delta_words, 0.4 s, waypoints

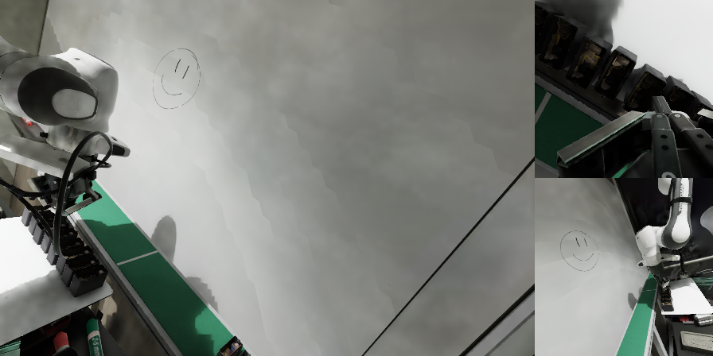R -309 390 430, 8 100 -4, -100 8 -5, 0. Camera 511, 12 23 97, 89 -45 0

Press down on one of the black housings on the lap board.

R left 55 up 4 away 30 tipnear 1 ccw 48 tipleft 5 open 1
